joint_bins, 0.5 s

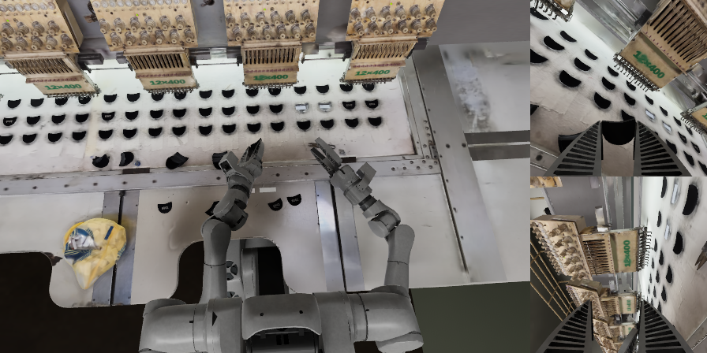R joints -88 -14 21 -96 107 -54 8, 534 -185 149, 82 58 4, 0 8 -100, 65. L joints 86 -7 11 -128 -48 43 35, 567 30 103, 84 -25 -48, 13 -77 63, 46. Camera 32 26 1214, 35 -2 -94, -6 -100 0

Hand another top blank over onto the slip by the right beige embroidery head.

128 131 126 127 128 130 125 141 128 134 99 144 75 121 86 91
